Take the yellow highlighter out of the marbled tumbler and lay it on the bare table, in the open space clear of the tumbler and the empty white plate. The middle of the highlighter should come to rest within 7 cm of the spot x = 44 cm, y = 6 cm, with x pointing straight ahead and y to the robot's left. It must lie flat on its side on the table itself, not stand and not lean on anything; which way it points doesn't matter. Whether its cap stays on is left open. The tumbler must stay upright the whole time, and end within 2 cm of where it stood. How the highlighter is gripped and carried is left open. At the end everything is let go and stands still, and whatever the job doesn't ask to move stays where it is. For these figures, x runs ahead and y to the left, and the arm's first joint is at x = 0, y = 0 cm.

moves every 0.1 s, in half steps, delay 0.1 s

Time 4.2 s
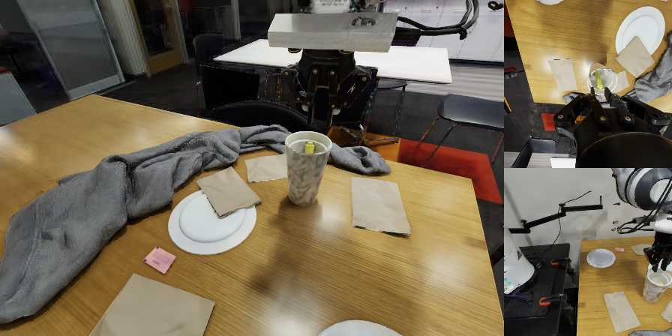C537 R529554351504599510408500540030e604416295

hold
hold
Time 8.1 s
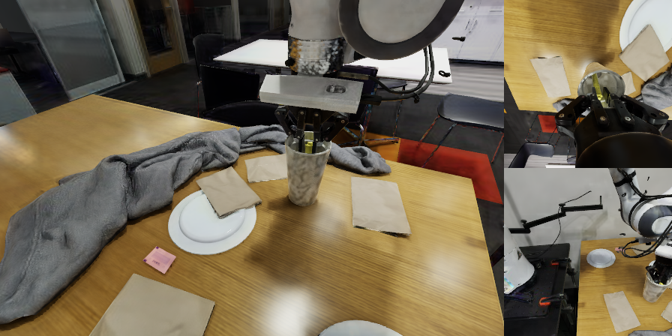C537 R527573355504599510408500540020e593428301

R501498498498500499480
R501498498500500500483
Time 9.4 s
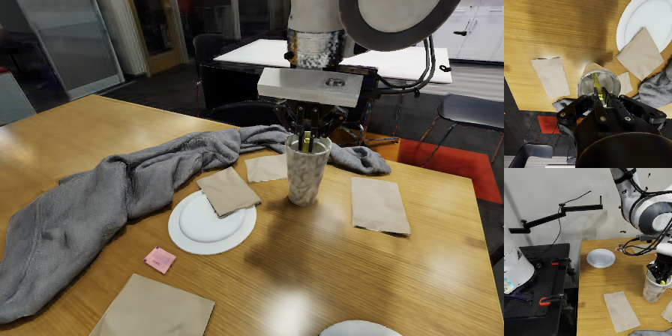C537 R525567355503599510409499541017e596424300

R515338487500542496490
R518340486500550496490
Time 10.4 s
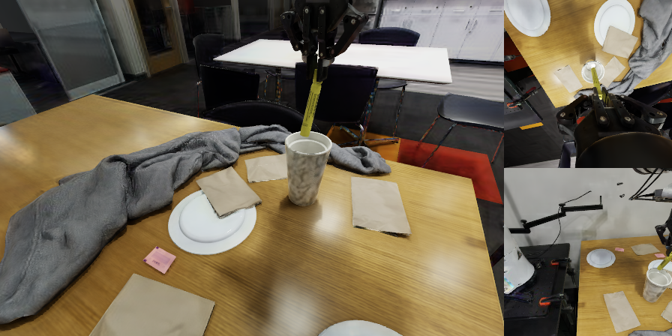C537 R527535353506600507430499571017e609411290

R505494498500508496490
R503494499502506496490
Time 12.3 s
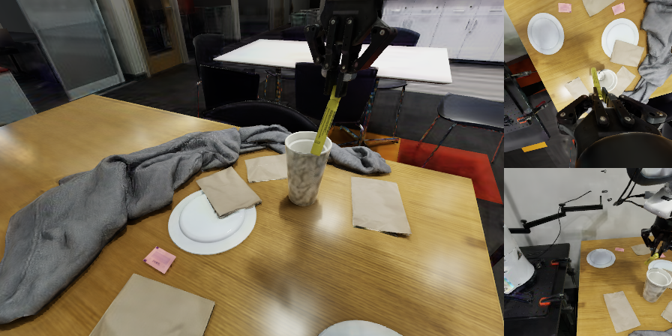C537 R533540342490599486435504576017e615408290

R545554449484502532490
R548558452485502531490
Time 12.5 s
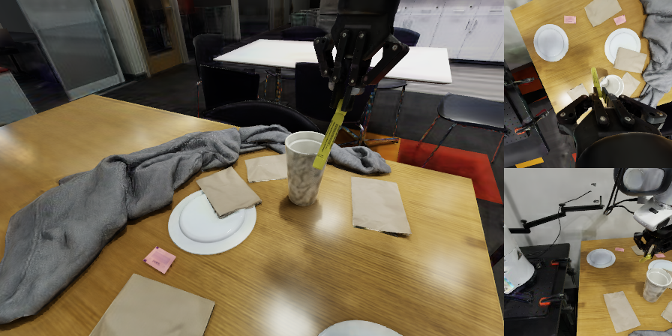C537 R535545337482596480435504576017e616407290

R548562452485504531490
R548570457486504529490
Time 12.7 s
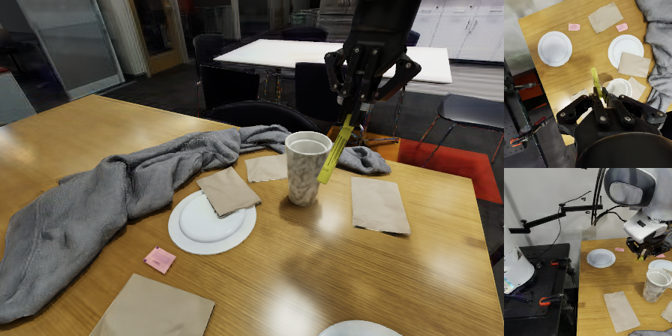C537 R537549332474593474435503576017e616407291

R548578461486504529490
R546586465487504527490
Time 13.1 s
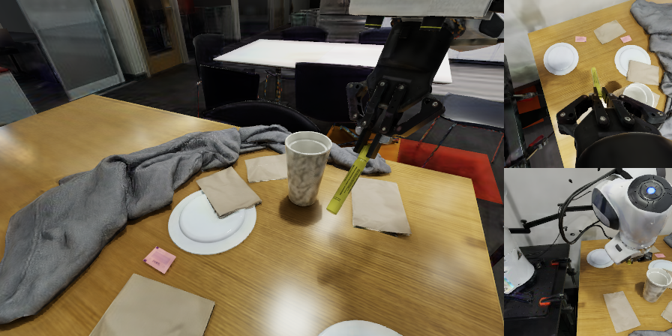C537 R542558324461585465436502577017e615410296

R536576477490504520490
R540586468486504524490
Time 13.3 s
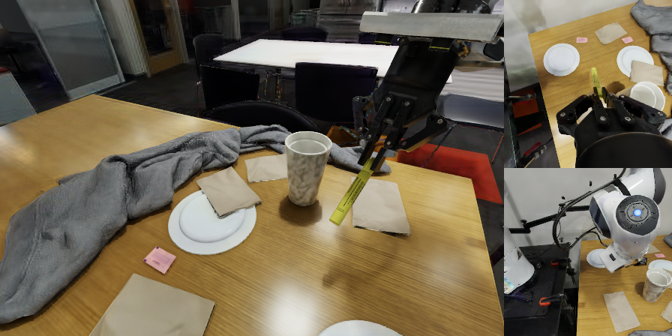C537 R543562322456582464437501577017e614412299

R543594466481504526490
R543598466477506529490
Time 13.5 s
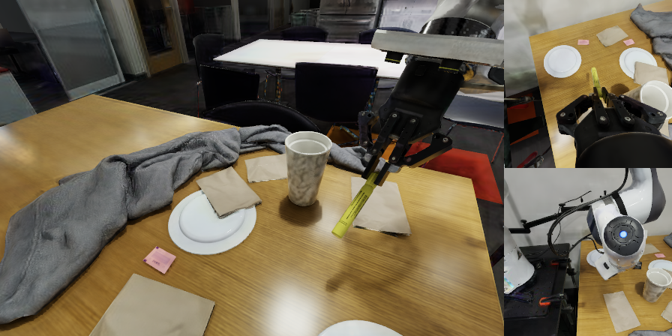C537 R545568319451577460437500578017e612415304

R536590473480506528490
R528590478478506532490
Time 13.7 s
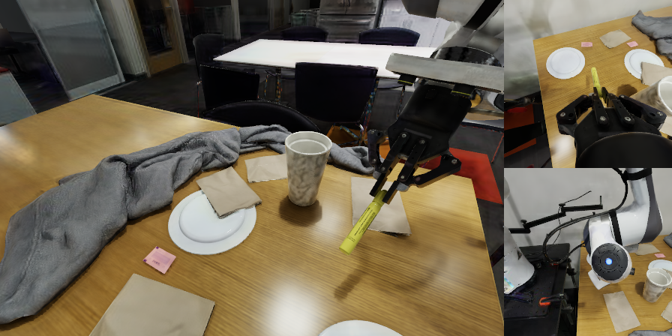C537 R549575315444569454437501578017e611421312

R521592479475508537490
R516584486475508537490
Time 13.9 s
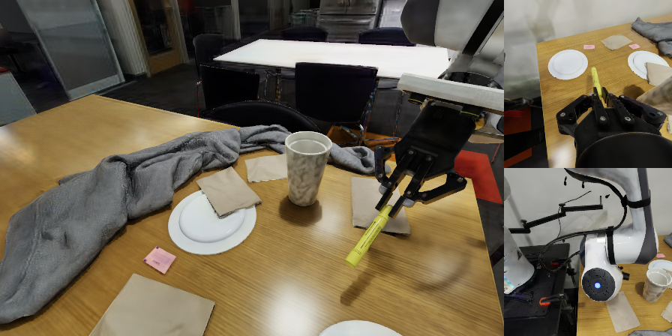C537 R550579313440563451437501578017e611426318

R514578494475510537490
R510578503483508525490
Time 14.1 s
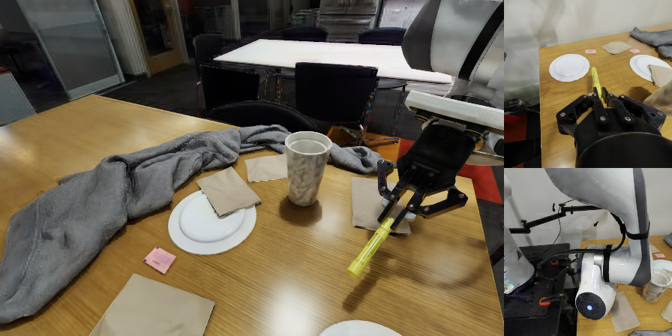C537 R550583311433553448438501579017e612433325

R508578506491506514490
R505570504497504505490
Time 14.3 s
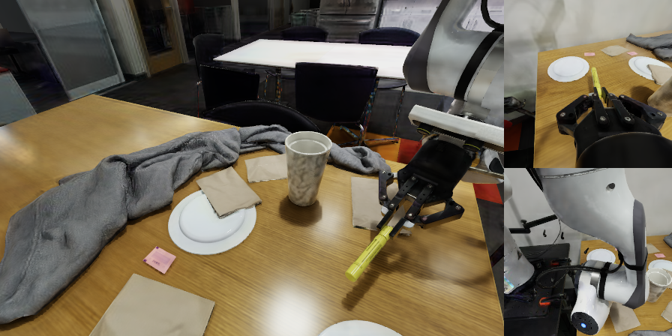C537 R551588312429547447440500580017e612440330

R504558500
R504542500
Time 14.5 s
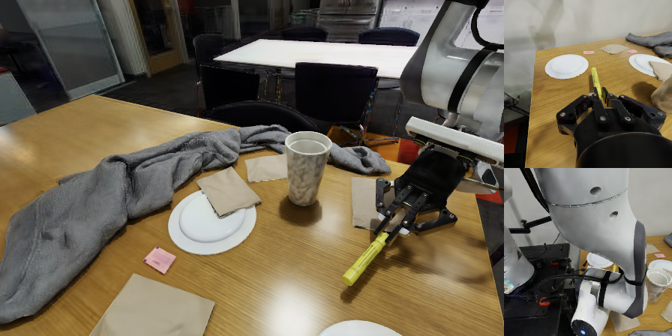C537 R550592312429546447440500580017e612444332

R509532500
R509524500
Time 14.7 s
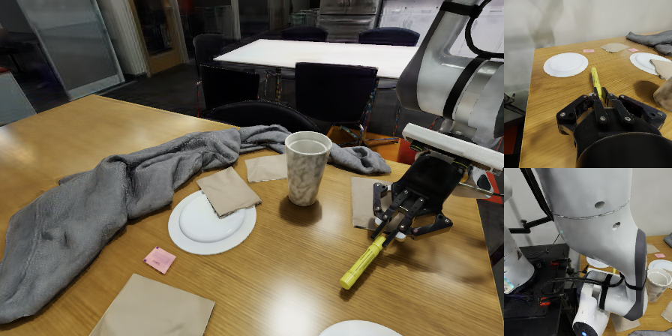C537 R550594312429546447440500580017e612446333

R512520499
R512516497
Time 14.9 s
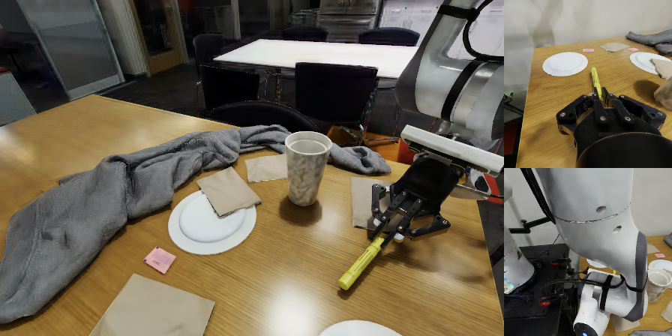C537 R550594313429546447440500580017e611447333

R512516497
R513514495501502498522
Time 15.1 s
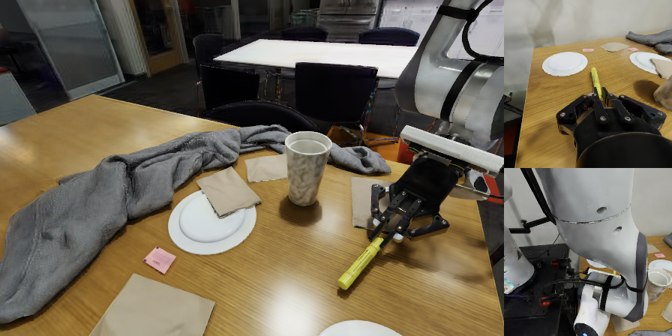C537 R550594313429546447440500580017e611447333

R513514495501502498522
R512514497501502498522
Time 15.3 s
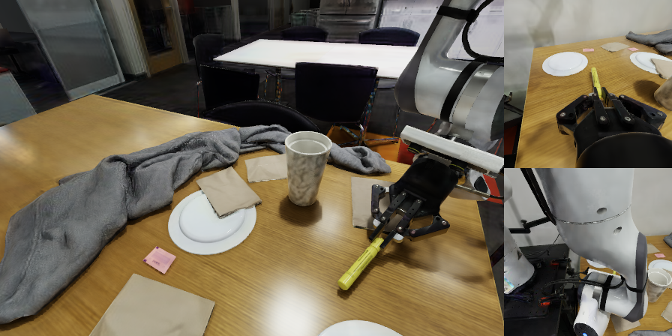C537 R550595312429546447440500580025e611447333

R512512499501502498514
R508508502501502498505
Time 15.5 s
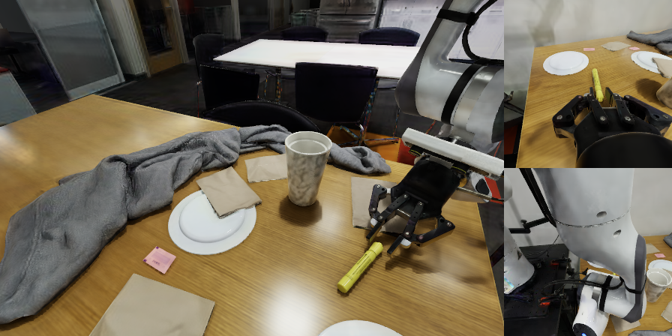C537 R551596312429546447440500580039e611448334

R505504504
R500500504
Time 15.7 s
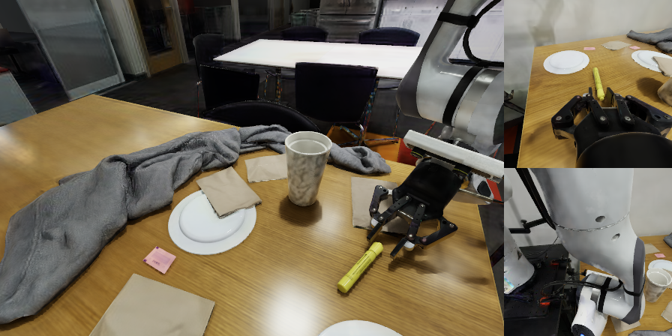C537 R551596312428546447441500581039e612448334

hold
hold
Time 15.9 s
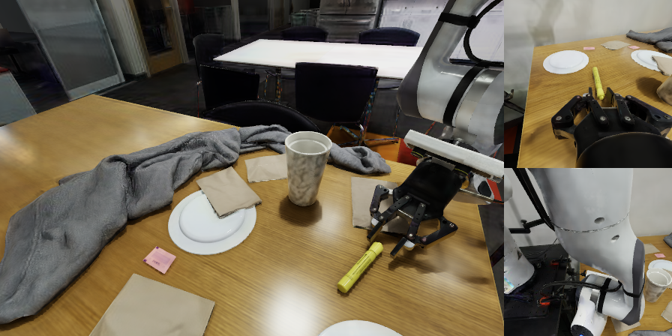C537 R551596312428546448441500581039e612448334

hold
hold
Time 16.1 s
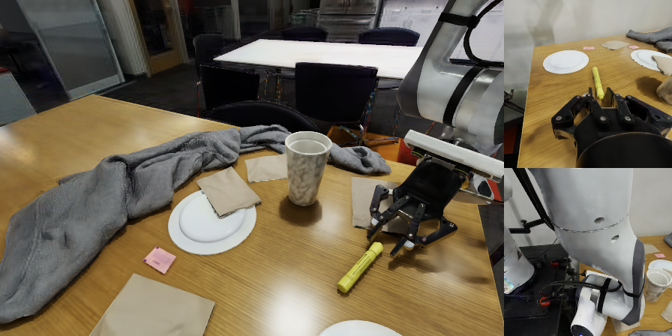C537 R552596312428546448441500581039e612448334

hold
R500480500500500500540
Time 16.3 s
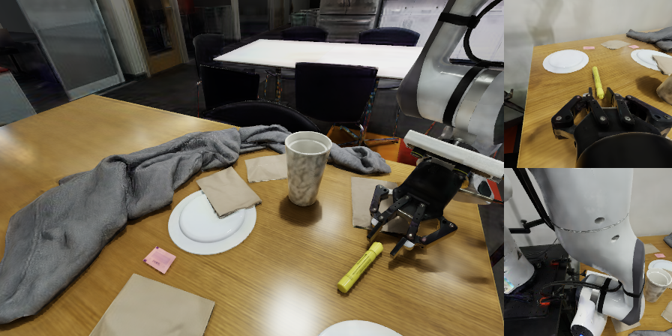C537 R552596312429546448441500581039e612448334

R504462502500500500540
R514422509500500500540
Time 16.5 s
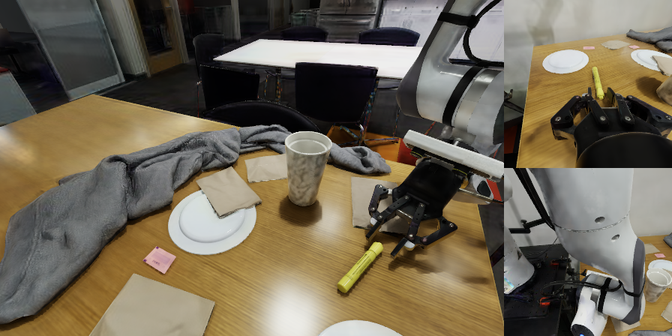C537 R551596313428546448441500581052e612448334

R525386512500500500536
R532372511498500499527
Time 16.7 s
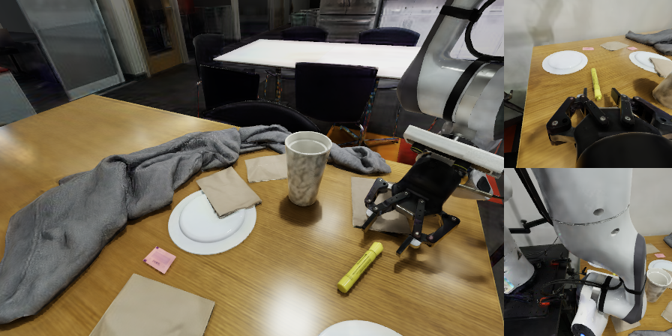C537 R551592314428547449441498581070e613443332

R538370509496500498518
R532400498494498499509
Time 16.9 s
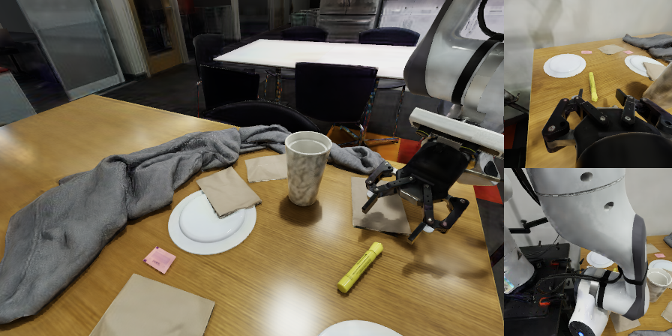C537 R552584317428548450441497581088e616437329

R528432489492498498500
R520458483491498500500
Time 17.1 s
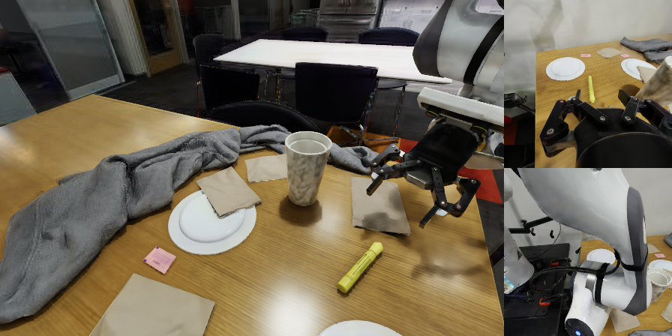C537 R554579318428549450441497581088e617432327

R516474481491498500500
R513480482491498500500
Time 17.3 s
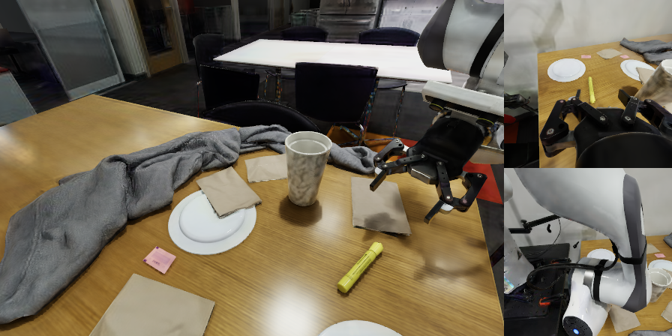C537 R554578317429549450441497581088e618430326

R511480486490498502500
R509482491493498501500
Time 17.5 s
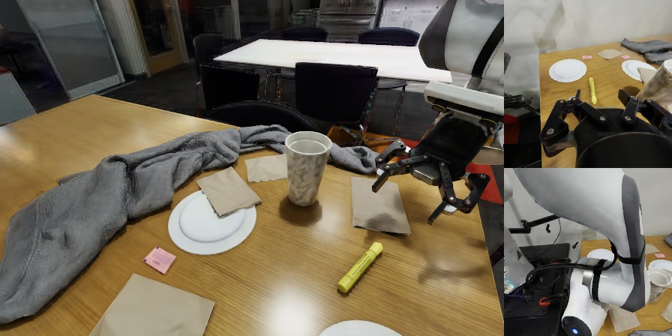C537 R555577316429548449441498581088e618430326

R506486496
R503490499
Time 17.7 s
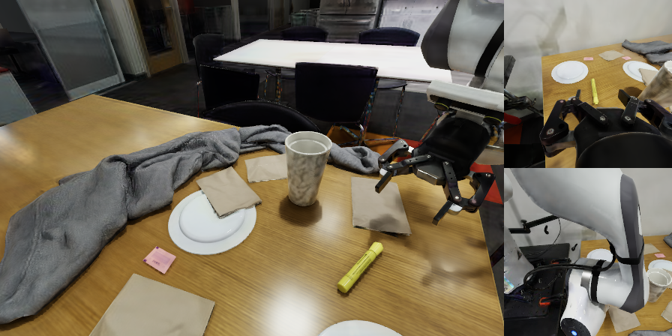C537 R556576316429547448441500580088e618430326

R500494500
hold
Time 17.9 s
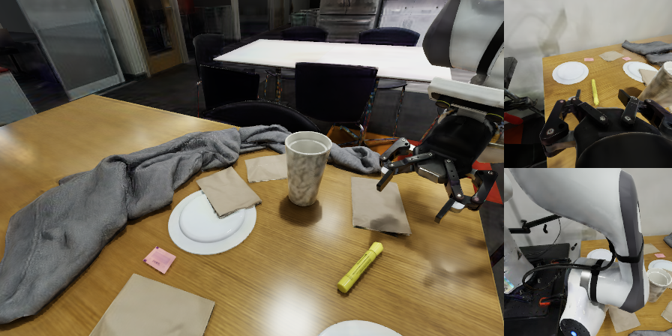C537 R556575316429547447441500580088e619429325

hold
hold
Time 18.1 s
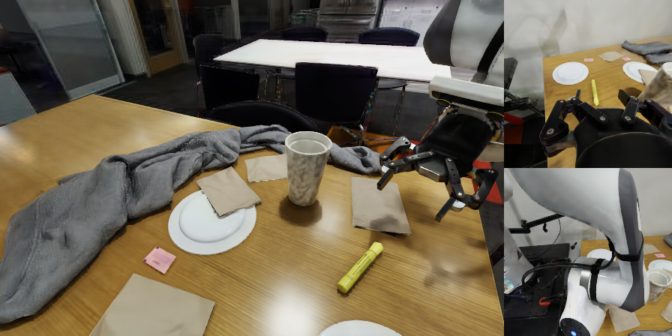C537 R556575316429547447441500580088e619429325

hold
hold
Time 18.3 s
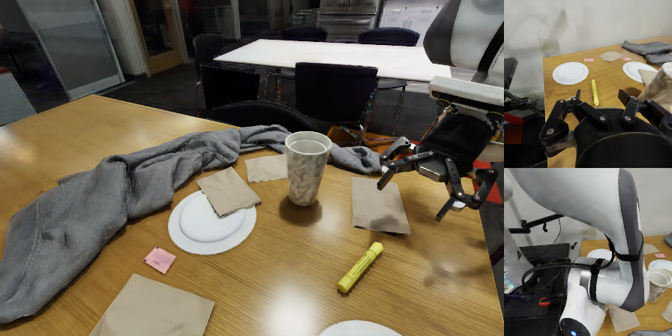C537 R556575316429547447441500580088e619429325

hold
hold
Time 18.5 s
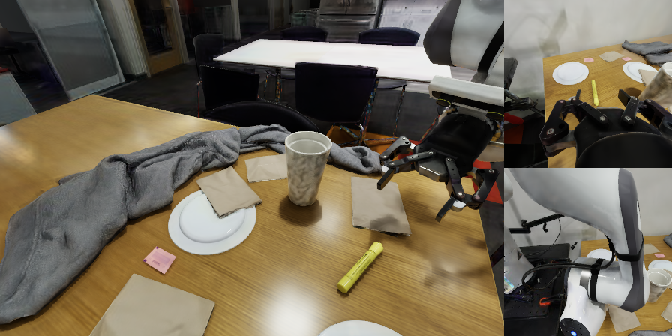C537 R556575316429547447441500580088e619429325

hold
hold
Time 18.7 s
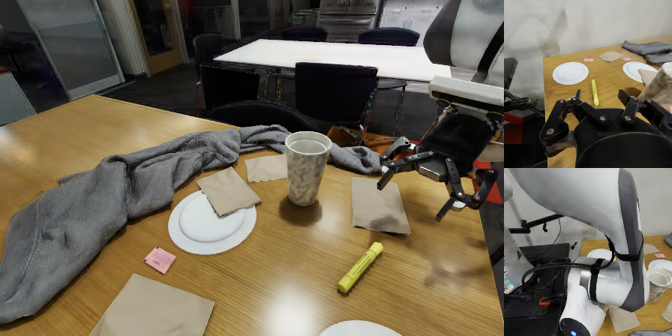C537 R556575316429547447441500580088e619429325

hold
hold
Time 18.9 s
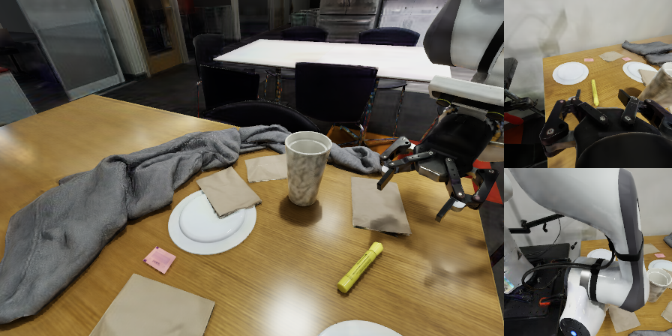C537 R556575316429547447441500580088e619429325

hold
hold
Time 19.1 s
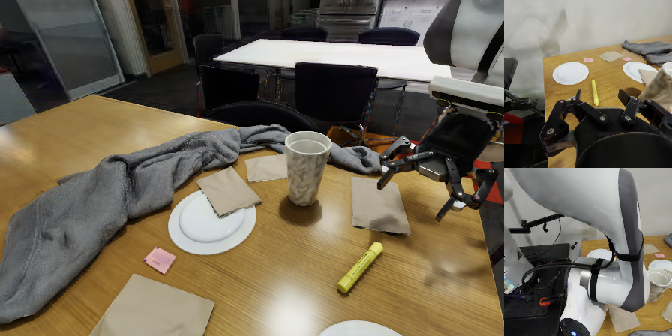C537 R556575316429547447441500580088e619429325

hold
hold
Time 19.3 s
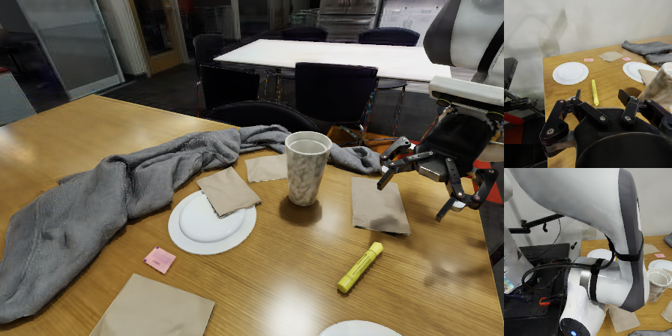C537 R556575316429547447441500580088e619429325

done
